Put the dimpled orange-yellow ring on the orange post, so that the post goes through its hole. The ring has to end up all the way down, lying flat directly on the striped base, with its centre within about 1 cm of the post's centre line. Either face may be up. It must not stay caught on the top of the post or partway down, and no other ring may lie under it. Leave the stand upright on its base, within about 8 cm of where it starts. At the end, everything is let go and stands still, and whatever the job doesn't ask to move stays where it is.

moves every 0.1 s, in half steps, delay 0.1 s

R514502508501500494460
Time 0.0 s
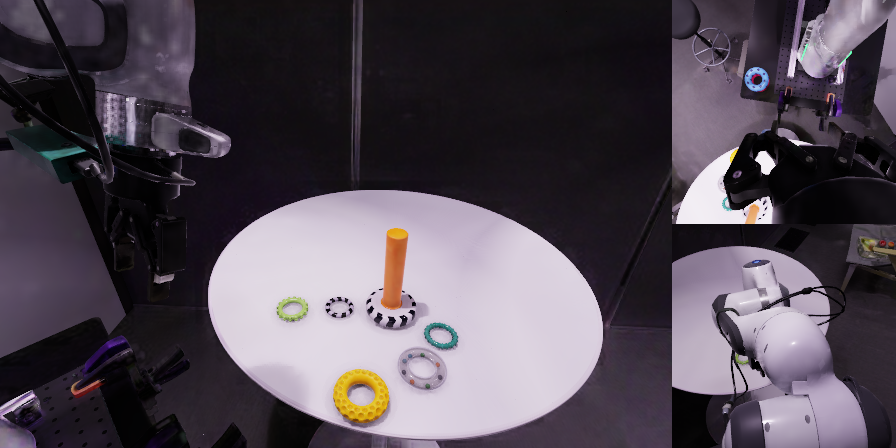C529 R438569329481595477422499563083e358464280

R527504518503500488460
R562508539504500471460
R589512555505500457468
R619516572503504441485
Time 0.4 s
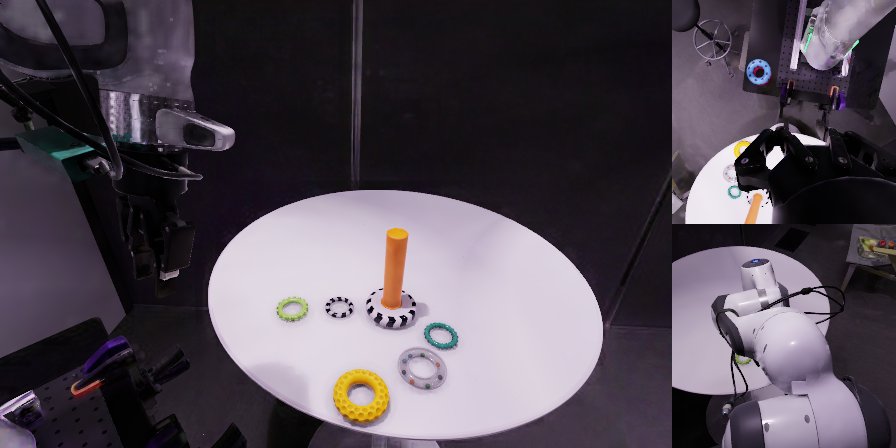C529 R443569333489597480422504563044e358464281

R635518581503508432492
R646520586503512425500
R650522587503516425500
R641524584503518432500
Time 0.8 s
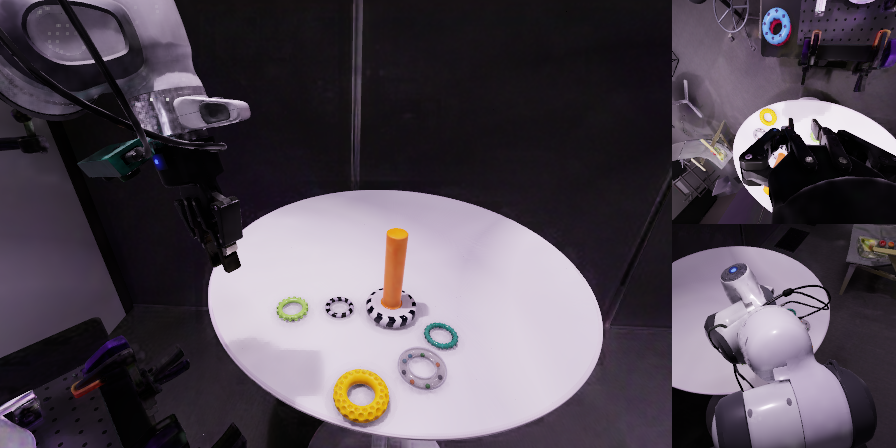C529 R463570345525595483431530566033e361462288

R631526580503518441500
R604520566503516458500
R587512556504512469500
R561502541503508482500
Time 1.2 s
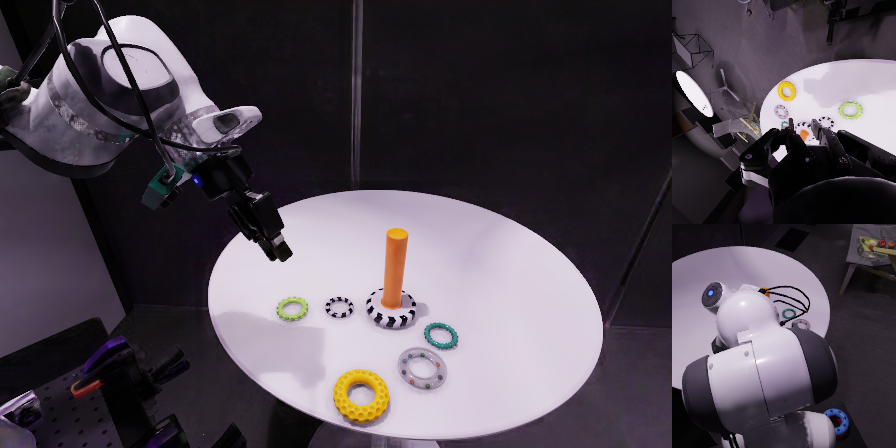C529 R479574355552583481448548571033e369458303

R541496526502504490500
R525492517502502494500
R518490510
R516490509
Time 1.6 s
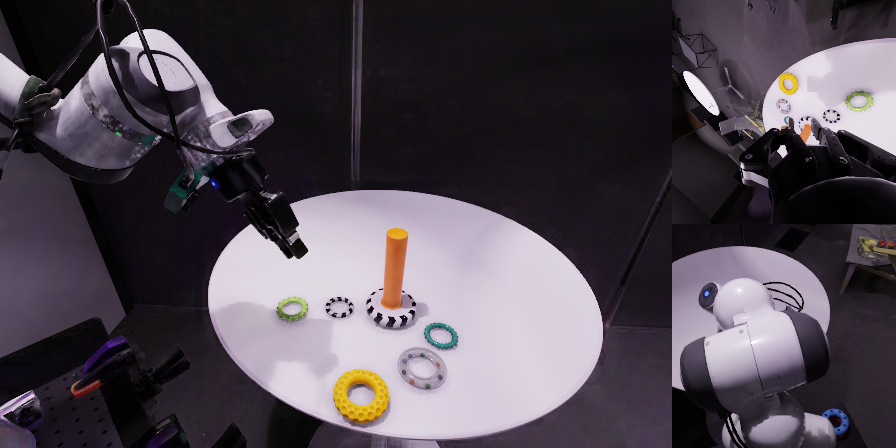C529 R484575358555581480452550572033e374458307

R515492506
R512494507
R508498506
R505502504
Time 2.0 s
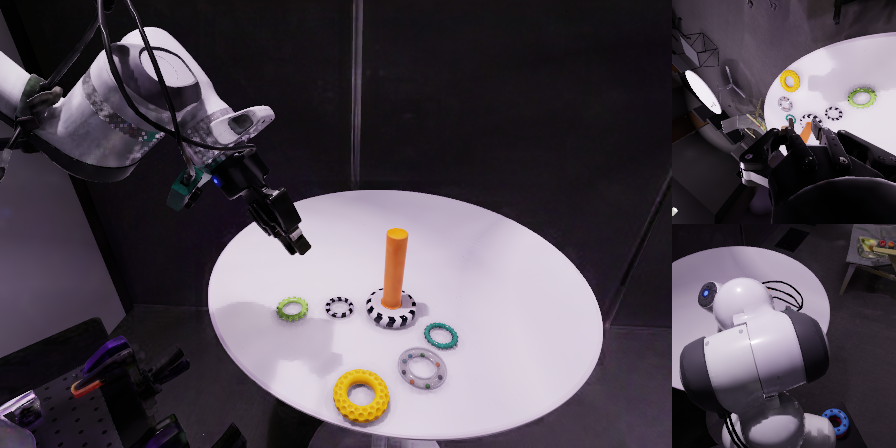C529 R485574359556580480453551573033e374458307

R503504503
R502504501
hold
hold
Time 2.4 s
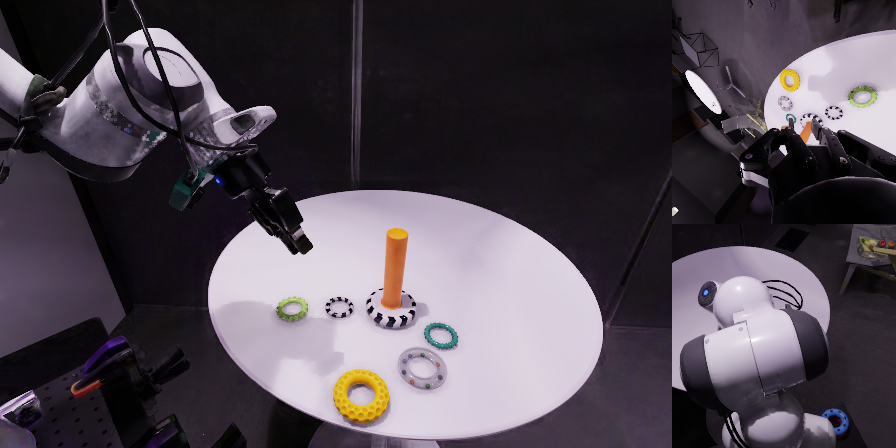C529 R486574359556580480453550573033e375458308

hold
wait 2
R507510494497502501500
R515522491495504502500
R535552480489510506500
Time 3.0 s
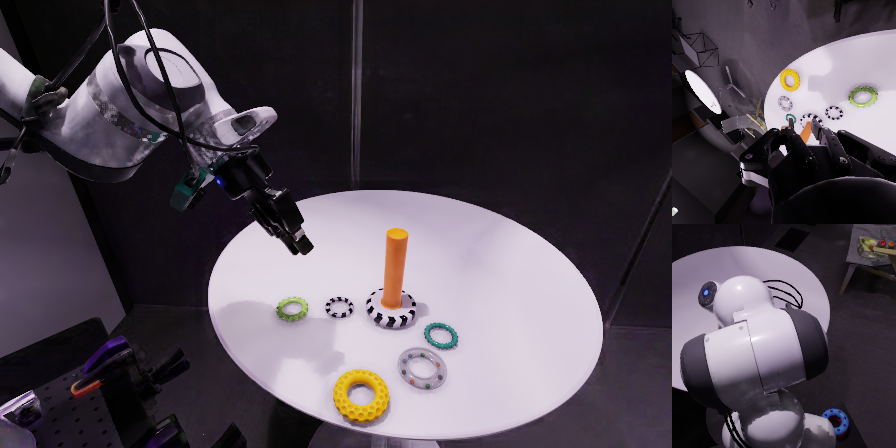C529 R486575358556580480454551573033e378458309

R551578472483514508500
R570610462477518514500
R580632460473520517500
R584648462474522520500
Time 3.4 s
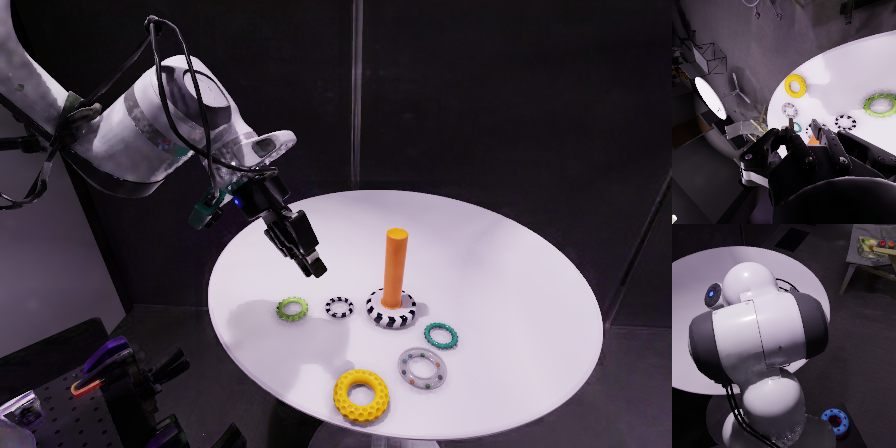C529 R492584353553580471456555571033e389459312

R581656463474520520500
R569650466478518517500
R558640466479514513500
R540604473484510506500
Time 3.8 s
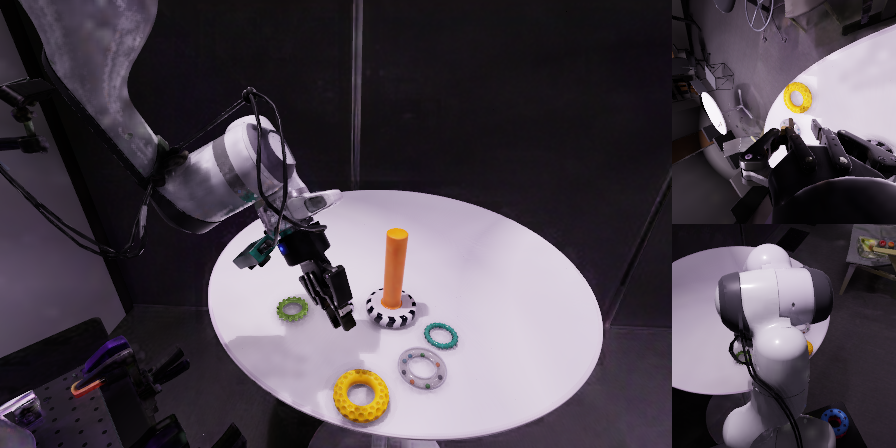C529 R503606347542580458458559569033e416467318

R525572482488506503500
R514530493492502499500
R505502498493500497500
R501484498493500497500
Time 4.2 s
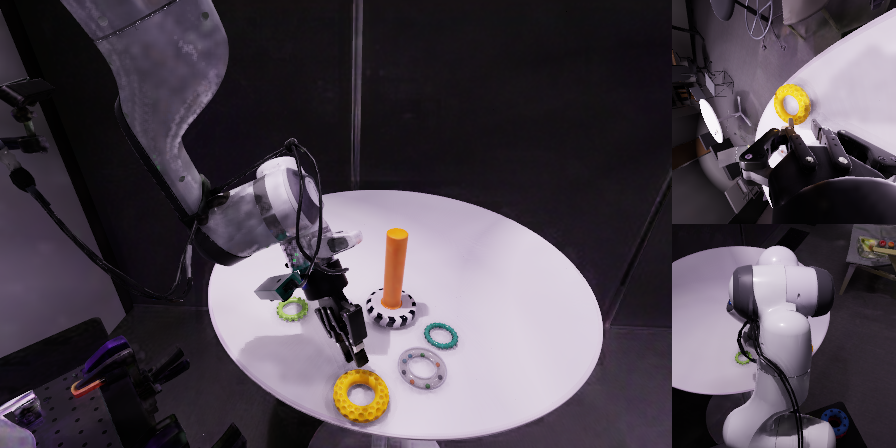C529 R507620344538580454458559569033e430476321

R499480497493500497500
R498482495493500497500
R496482494493500497500
R494484493
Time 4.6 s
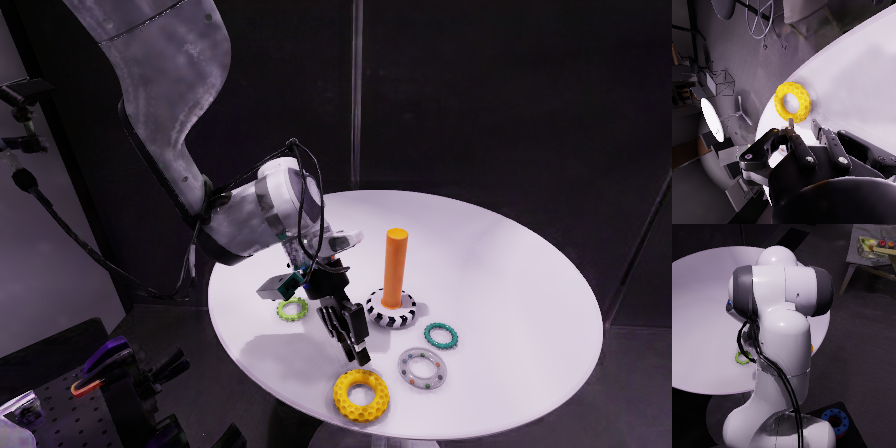C529 R508620345538580453458560568033e430476321

R495486496
R495488496
R496488494
R496492494
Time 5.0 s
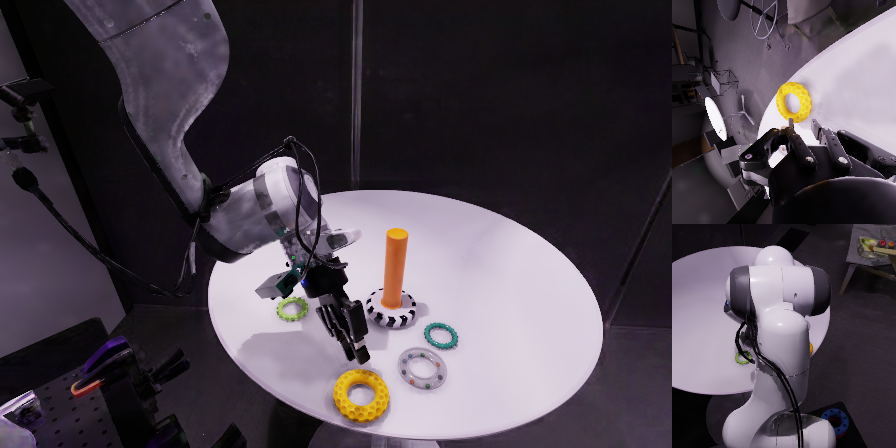C529 R508618345540578451458562566033e430476323

R493496495
R491500496
R488502497
R490502498
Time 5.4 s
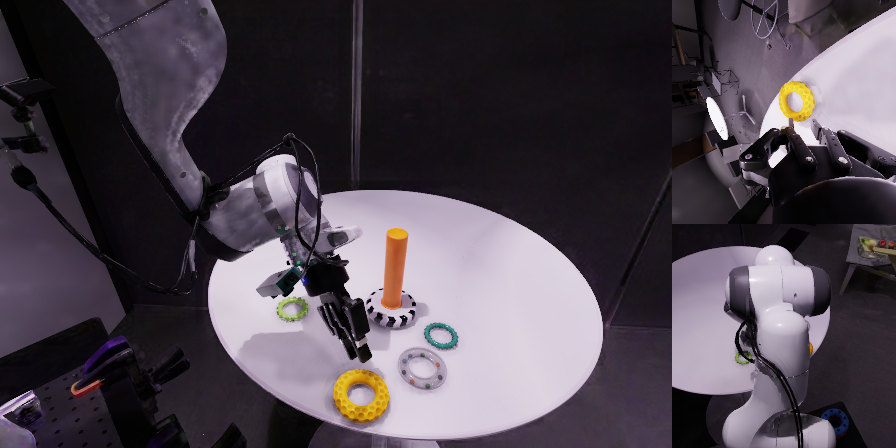C529 R508618344540578451459563566033e429475322

R494502499
hold
hold
hold
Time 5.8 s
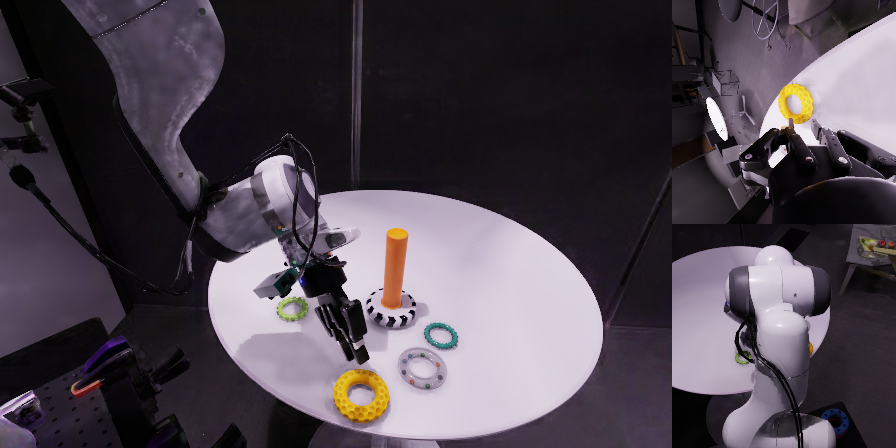C529 R507618344540578451459563566033e429475322

hold
R496504498501502503500
R493508495
R492512494499502506500
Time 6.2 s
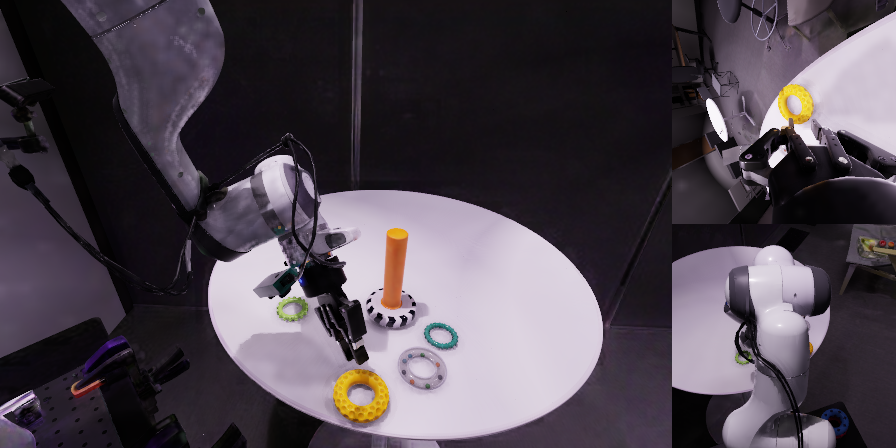C529 R507618344539578451459562567033e429475322

R492512492
R493514491
R494516489
R492518488498498506500
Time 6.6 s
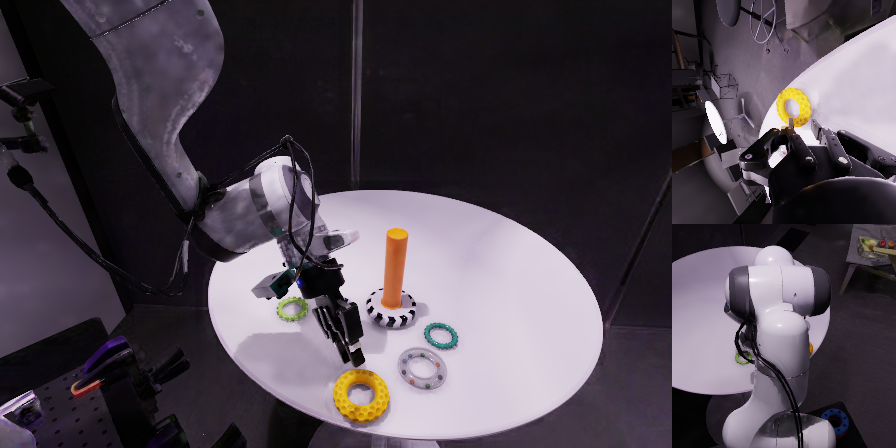C529 R505619343537579450459562567033e429475322

R496516490
R498518490
R500520489498500506500
R500522489
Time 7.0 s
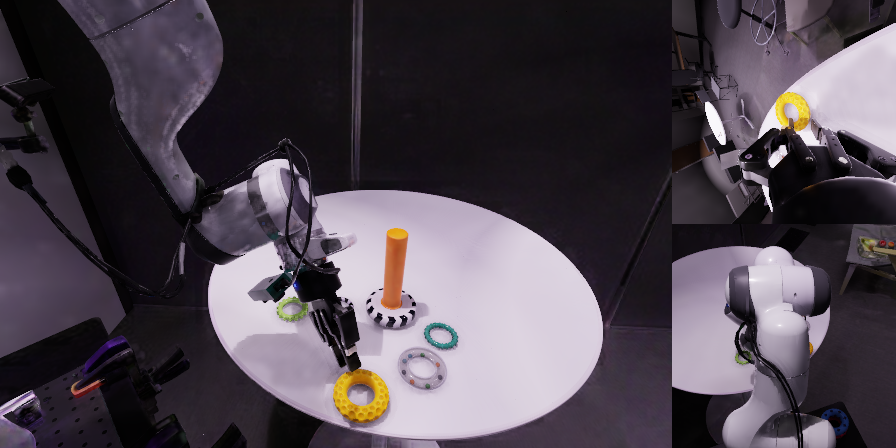C529 R504620342536579450459562567033e429475322

R501526487498500506500
R498530488498500506500
R498532488497500507500
R501534492498500506500
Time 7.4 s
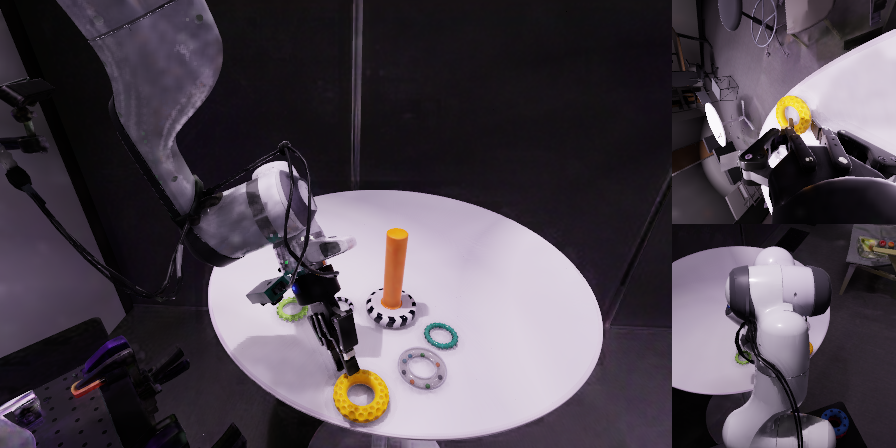C529 R503620340535578449459562567033e429475322

R504536495
R505536498
R506536501
R508532501
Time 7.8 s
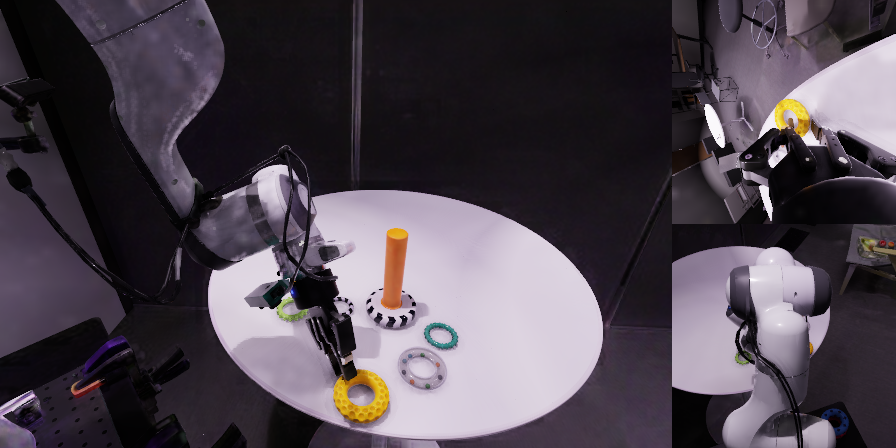C529 R502622339534579449458562567033e429476322

R510530502
R512526503
R514526504
R514526504
R514526504
R514524504
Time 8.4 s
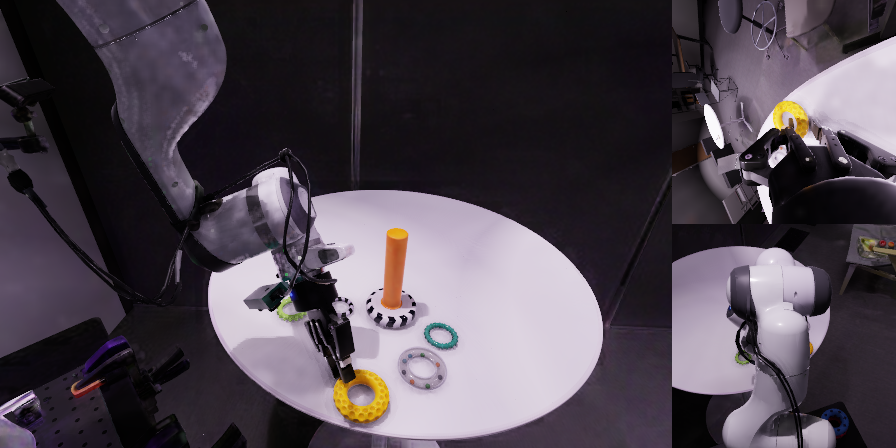C529 R501623339533579448458562566033e430477322

R515518506
R513512505
R500500500
R500500500500500500500
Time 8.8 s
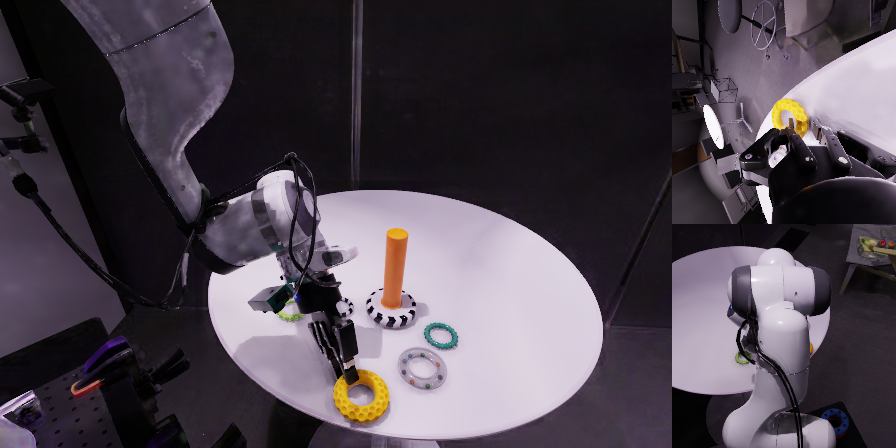C529 R503624339533579448458562567032e431478323

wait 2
R500506500
R500512500
R500516500
R500516500500500500478
R500518500500500500478
R500518500500500500479
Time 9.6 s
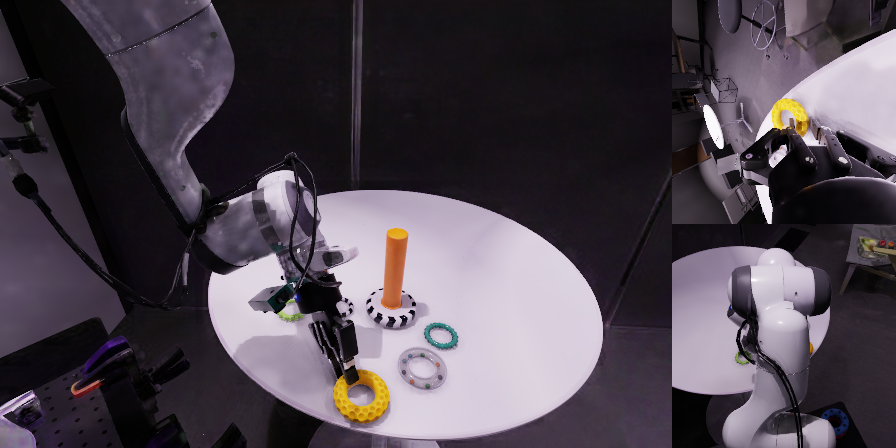C529 R503624339533579448458562567024e432478323

R500516500500500500486
R497516501500500500486
R497516501500500500486
R497516501
R497516501
R497516501
R497516501
R499494502
R499472502
R502434510
R503398519
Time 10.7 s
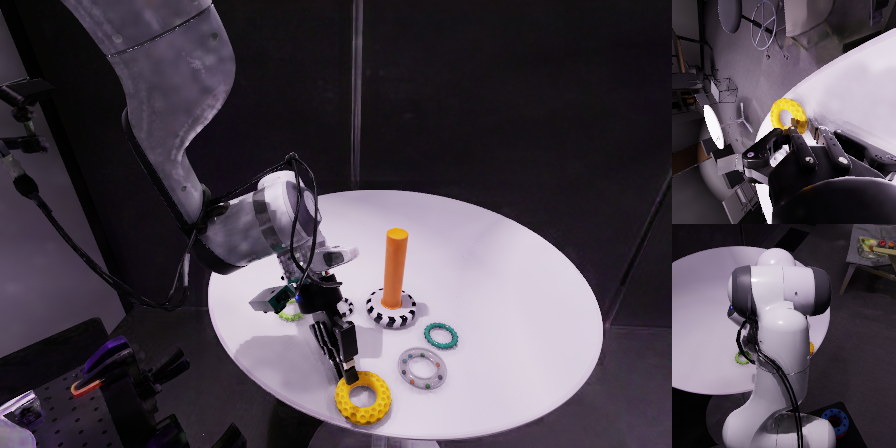C529 R504624340533579448458562567024e430477323

R507358535
R509328545
R511316557
R510316563
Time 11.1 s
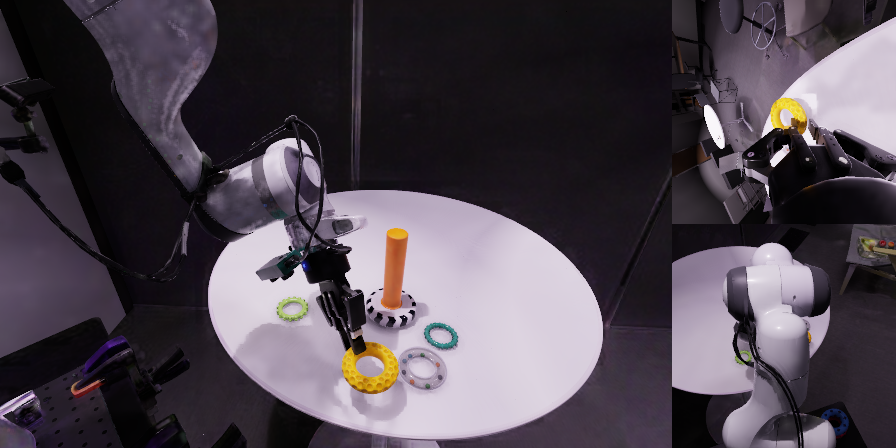C529 R507606347533580449459561568023e424472322

R510324567498498499490
R512334570
R517350583498498499490
R523364594
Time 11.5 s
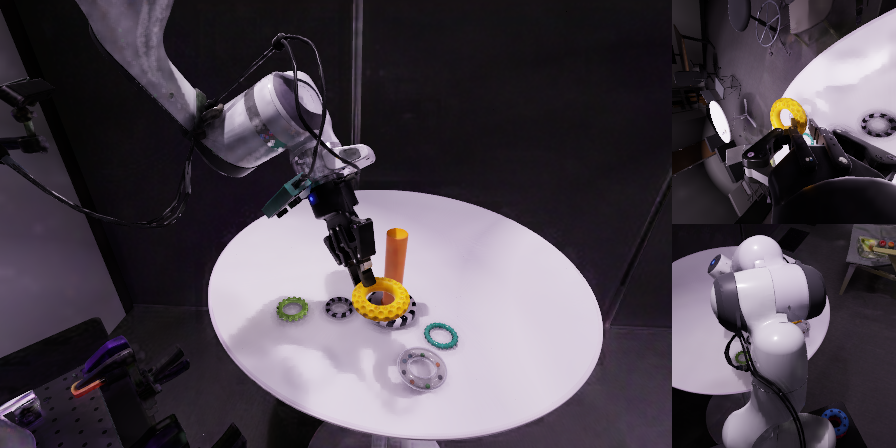C529 R511583358535579449460561568023e416468322

R530404615
R538438631
R541486635499502506490
R544524632501502507490
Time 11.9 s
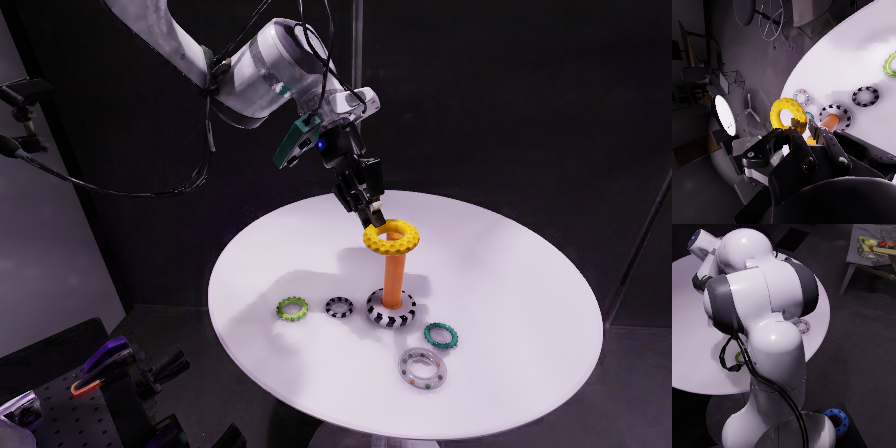C529 R516569373538578450461563567023e416469326

R539536603501502509490
R531532576499504506490
R521512542
R513492521
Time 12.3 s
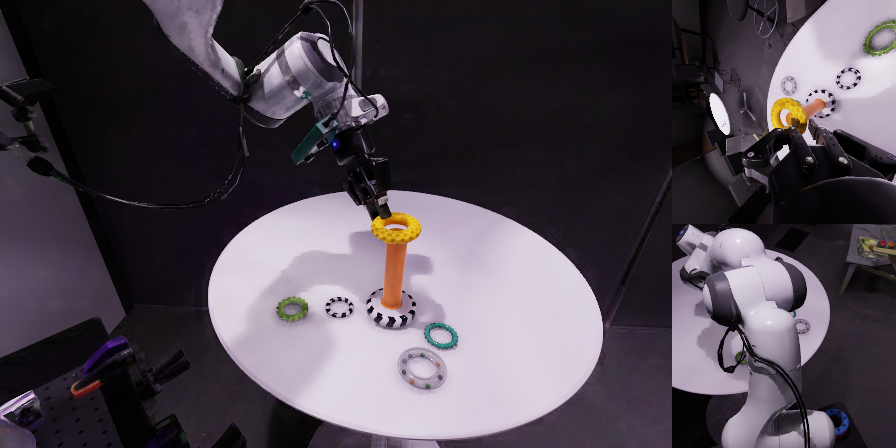C529 R521577389535579450459561568023e426478334

R508480508
R501474503
R499478502
R497488501
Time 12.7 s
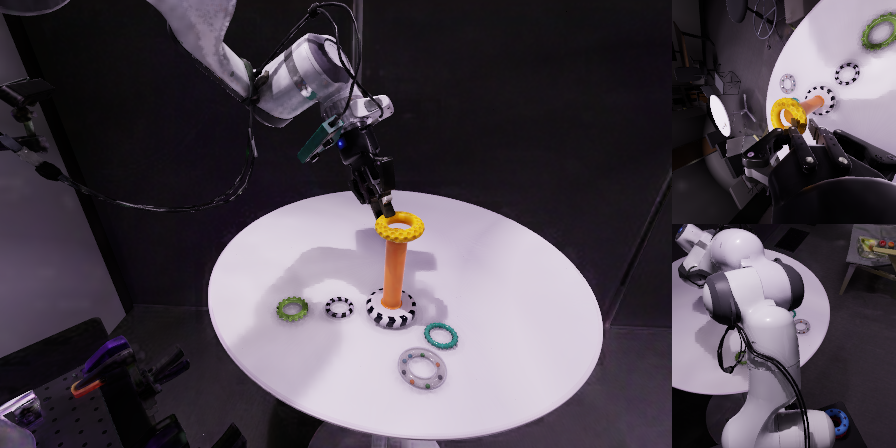C529 R522575390535579449460561568023e428481336

R496494498
R497498497
R498500495
R498500495
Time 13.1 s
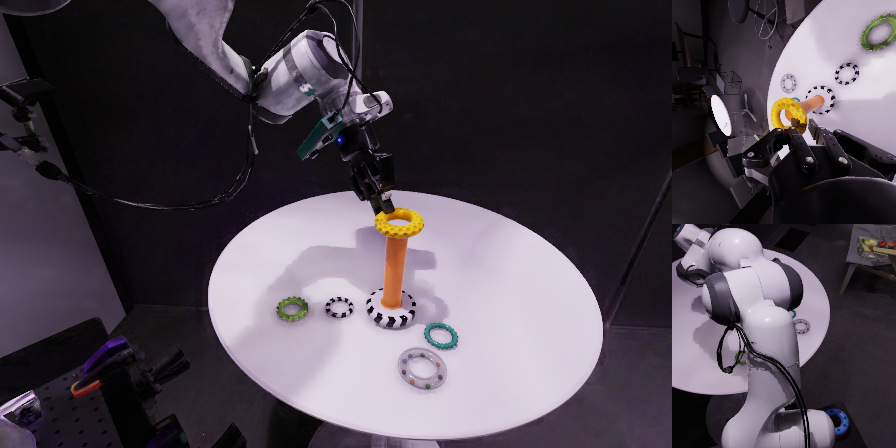C529 R522574390535579449460562568023e427481336

R497500497
R496500498
R496500498
R496500498
R496500498
R496500498
R496500498
R496500498
R496500498
R496500498
R496500498
hold
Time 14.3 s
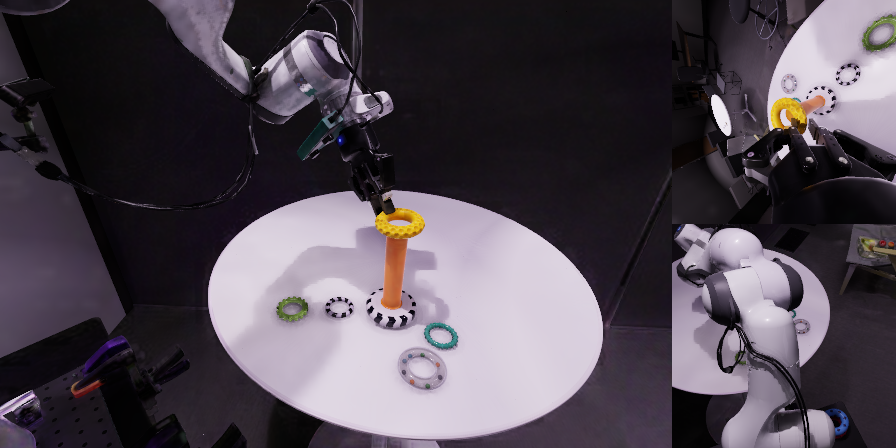C529 R522574390535579449460562567023e427480336

hold
hold
hold
hold
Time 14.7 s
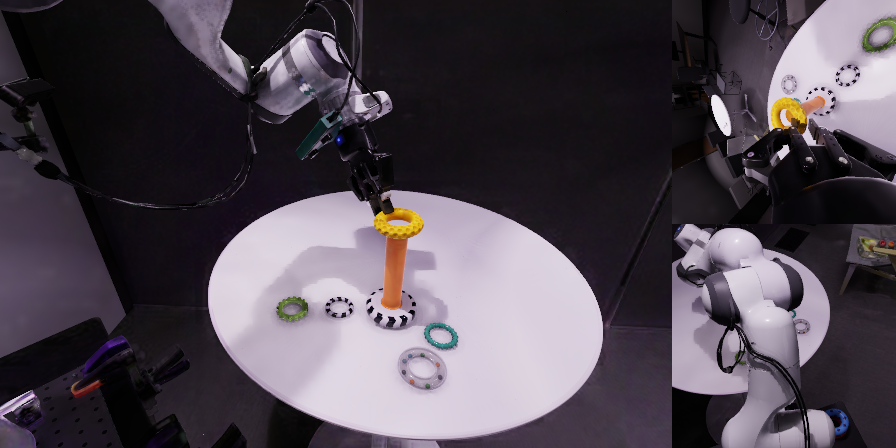C529 R521574390535579449459562567023e427480336

hold
R502510501
R504518500499500502490
R503524499
R501530498498500504490
R502532501
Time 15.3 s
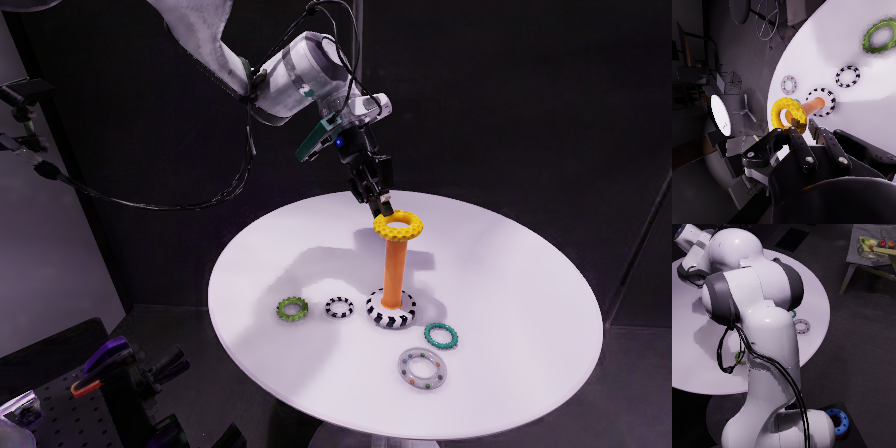C529 R521575389534579449459562567023e427480336

R505534504
R506534507
R508534508
R509536508
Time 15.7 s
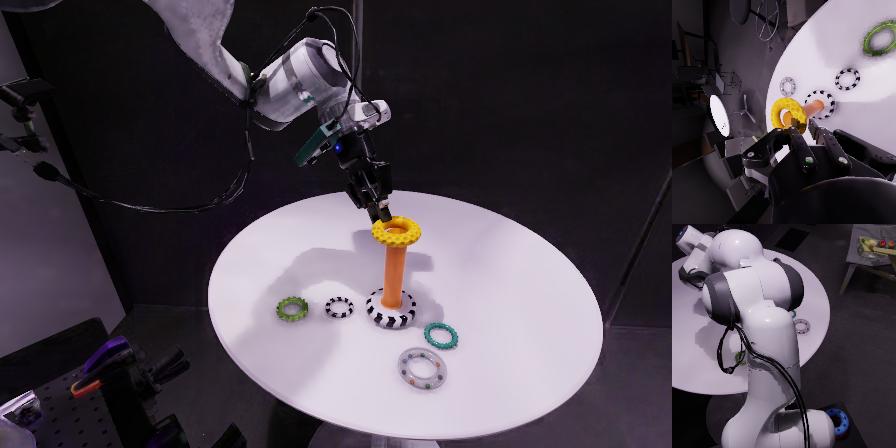C529 R520578388534579448458562567023e427480336

R509536508
R509548510
R509558510
R509578510
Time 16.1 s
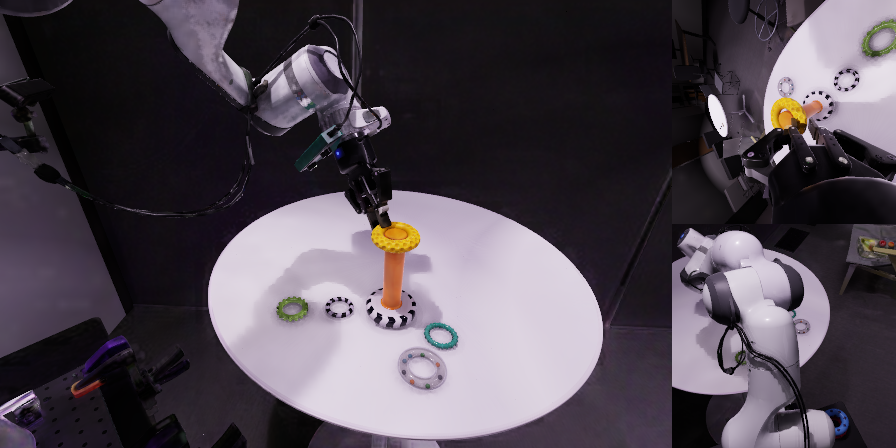C529 R520582388533579449457561566023e428482337

R509594508
R511612509
R513622510498502495490
R515624511496502494490
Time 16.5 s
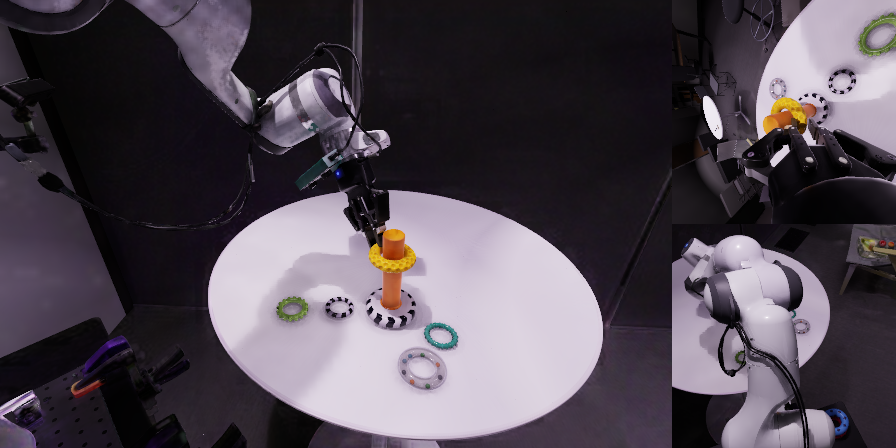C529 R519595388531580449456559567023e431486339

R515622511496500494490
R517606512497500492490
R521592513497500492490
R522570514497500492490
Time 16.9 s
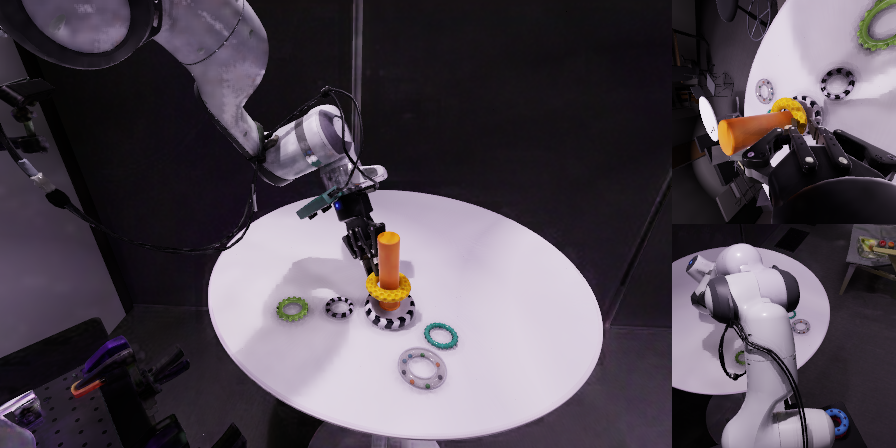C529 R519611387531580449456560567023e435492342

R523554516497502492490
R525538517499502491490
R524530519499500491490
R525522517499500491490
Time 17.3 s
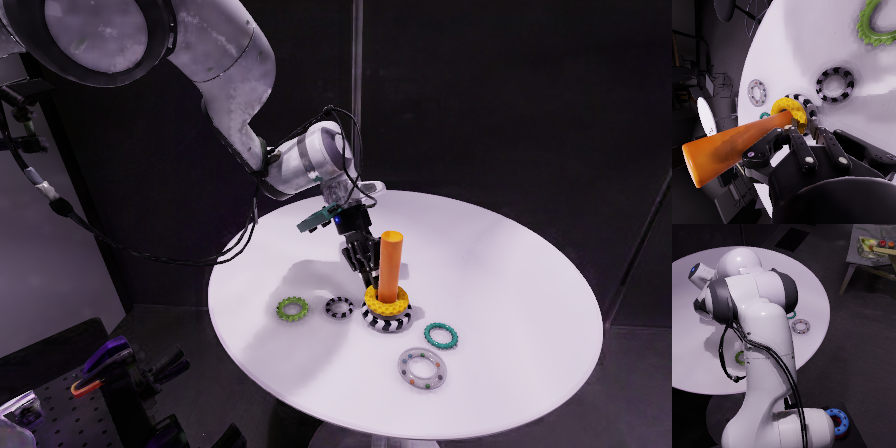C529 R518616387530580449456559567023e437494343

R523518516498500490490
R523516516498500490490
R523516516497500492490
R523518516497500492490
R524518515497500492490
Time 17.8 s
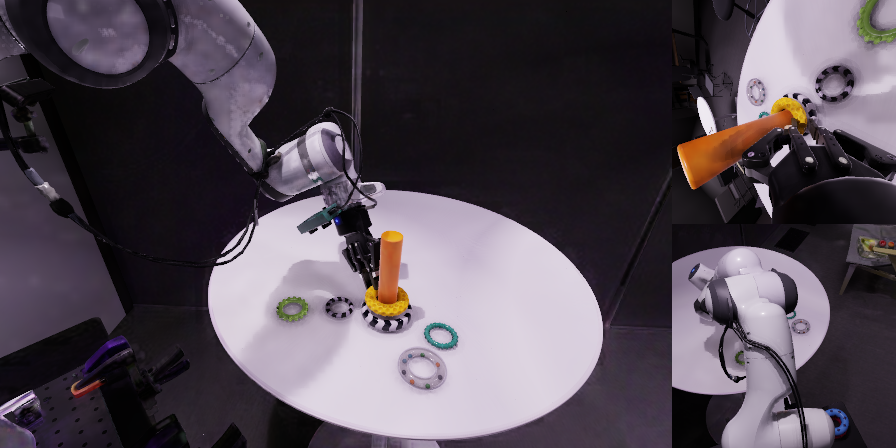C529 R519616388531580449456560567023e437495344

R521516513499502493490
R515512511
R509504508
R503504503
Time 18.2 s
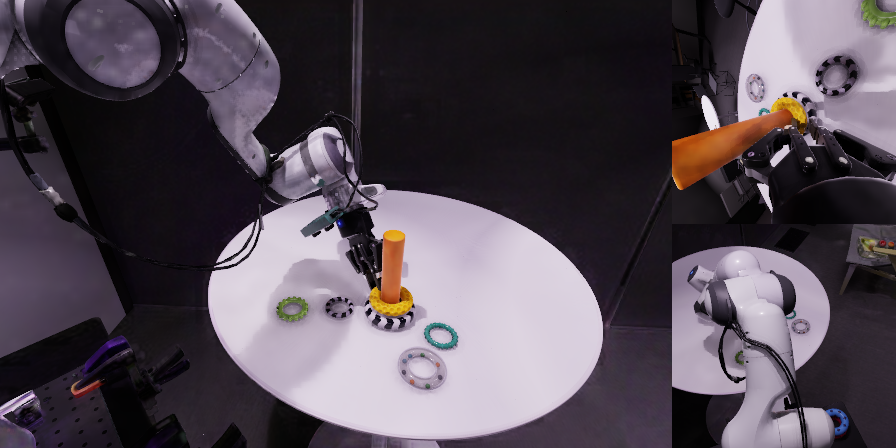C529 R521618389534579448458562566023e438498345

R500504500
R498504499
R498504499499500502514
R498504499499500502508
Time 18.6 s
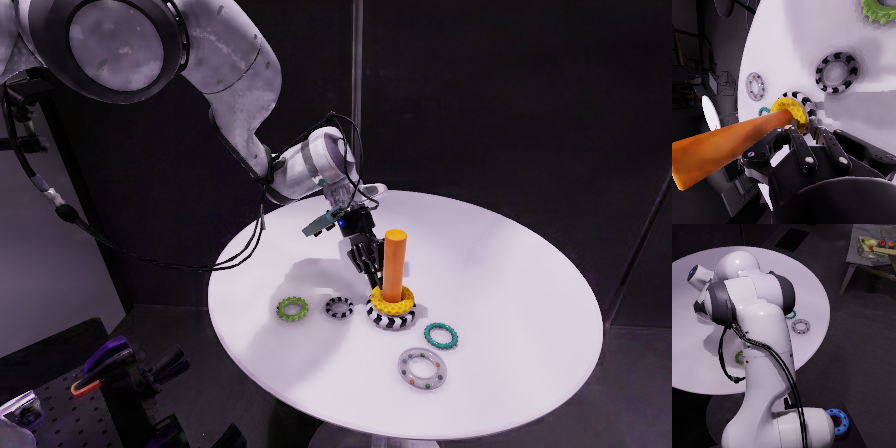C529 R522618389534579448458562567023e438498345

R496504498499500502508
hold
R498494499
R497494501
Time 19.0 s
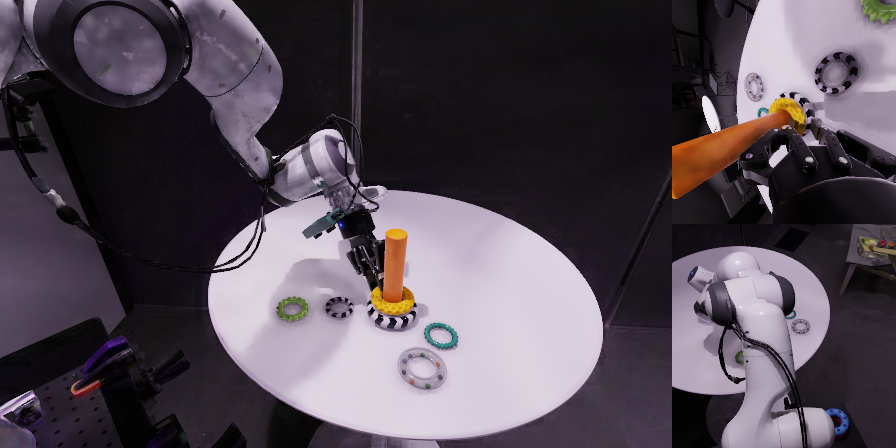C529 R522619389534578448458562566031e438499345

R497494501
R497496501
R498496499
R498496499
R493486506
R488474512
R478448526
R470422535
R465400537
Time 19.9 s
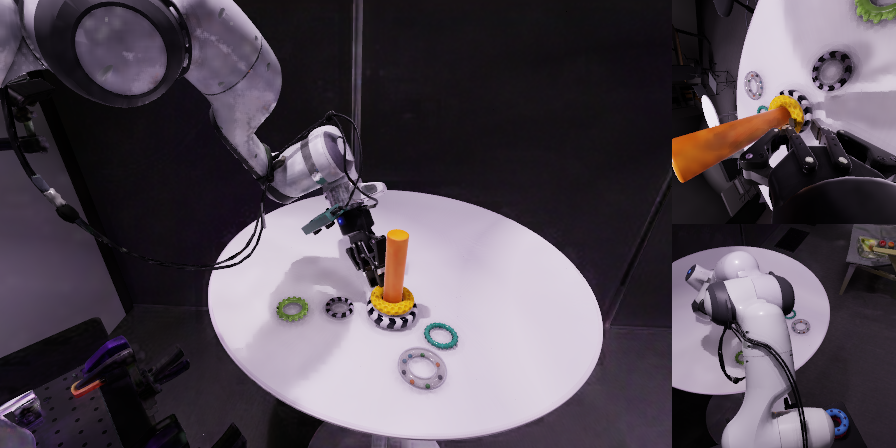C529 R521615393534579448458562567031e437498346

R464386535
R468400523
R476420511
R483452499
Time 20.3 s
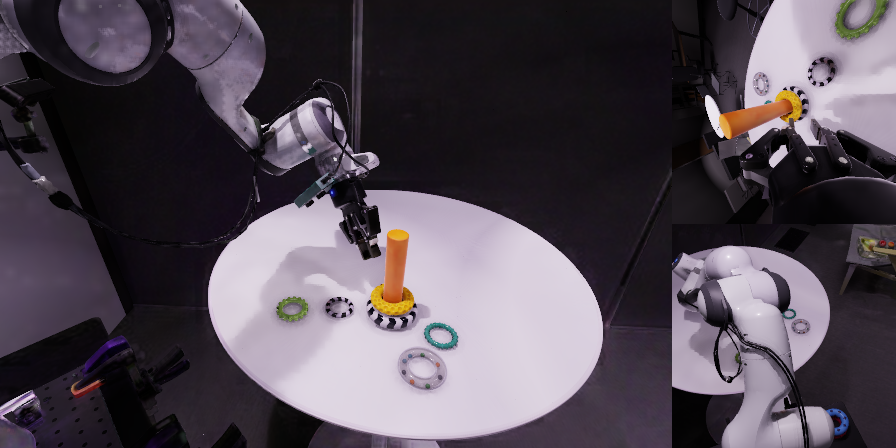C529 R517601399535578448459562567031e433494346

R489476491
R492490488
R492492488
R494492489
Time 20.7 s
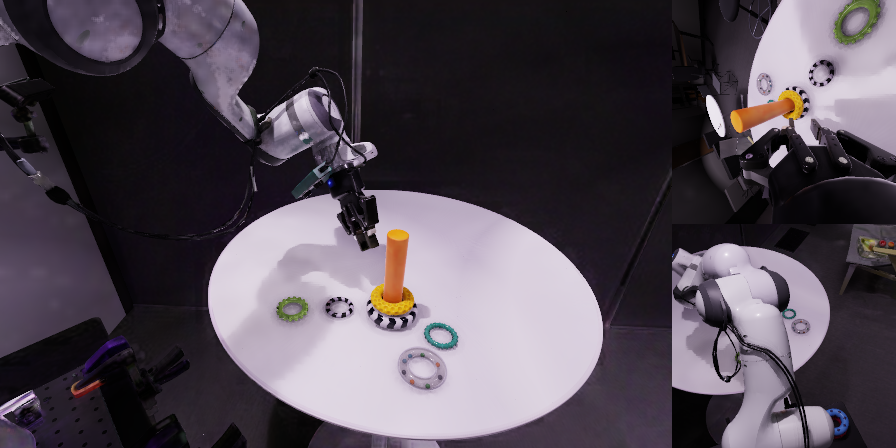C529 R516599399534579448459562567031e432492346

R495492491
R497492492
R496494494
R496496494
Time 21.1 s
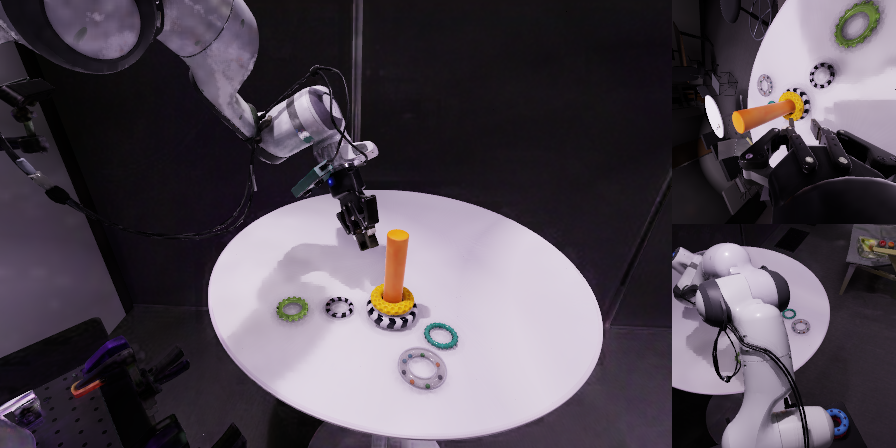C529 R516598399533579448458562567031e432492346

R495500496
R497502497
hold
hold
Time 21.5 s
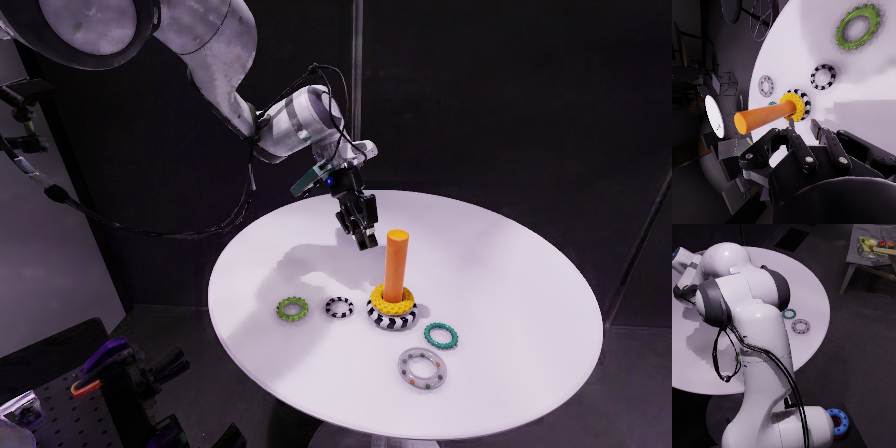C529 R515598398533579448458562566031e431491346

hold
hold
hold
hold
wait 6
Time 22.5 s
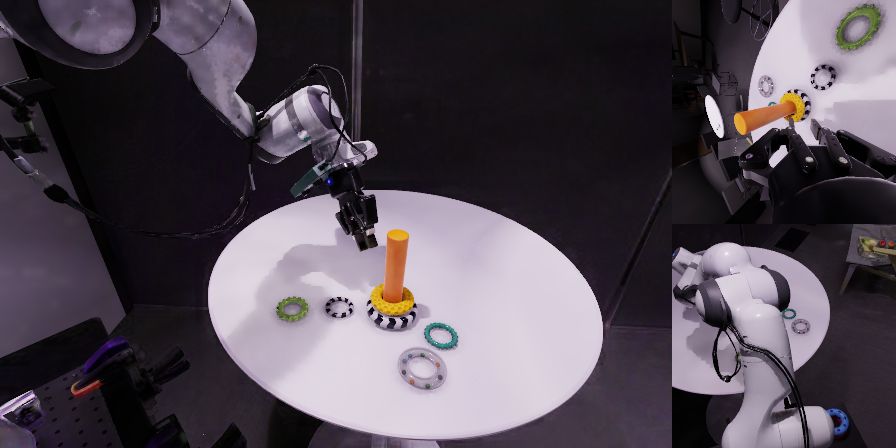C529 R516598398533579448458562566031e431491346

hold
hold
hold
hold
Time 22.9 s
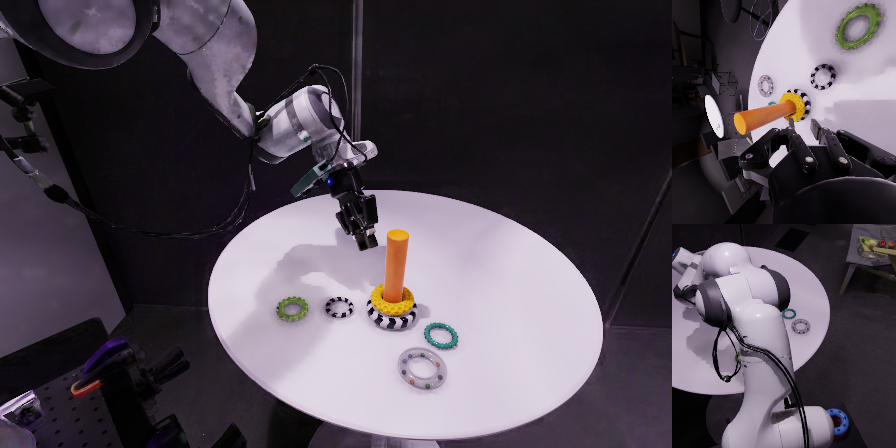C529 R516598398533579448458562566031e431491346

hold
hold
hold
hold
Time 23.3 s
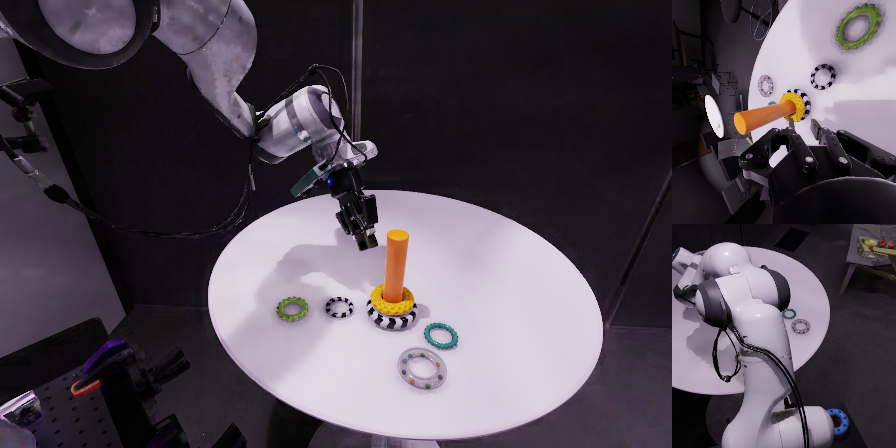C529 R516598398533579448458562566031e431491346

hold
hold
hold
hold
